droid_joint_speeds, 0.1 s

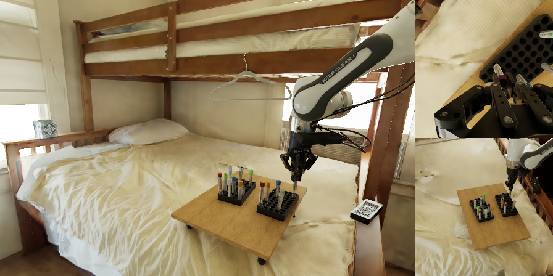R joints -26 3 8 -130 -1 134 19, 499 -155 316, 0 0 -100, 58 82 0, 16. Camera 194 599 617, 69 -69 -22, -70 -71 3

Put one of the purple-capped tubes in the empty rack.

[-0.01, 0.02, 0.01, 0.01, -0.01, 0.00, 0.01, 1.00]
